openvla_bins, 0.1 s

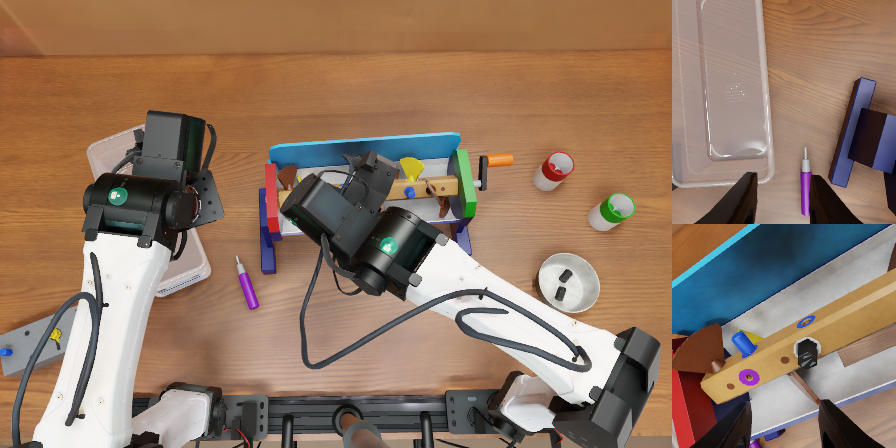R 2 -27 720, -15 -32 94, 88 38 27, 36. L -216 -29 705, -19 -5 98, 94 -29 16, 26. Camera 917, 1 -33 -94

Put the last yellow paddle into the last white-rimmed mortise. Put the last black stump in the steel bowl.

130 129 131 127 129 127 93 109 137 131 130 127 126 68
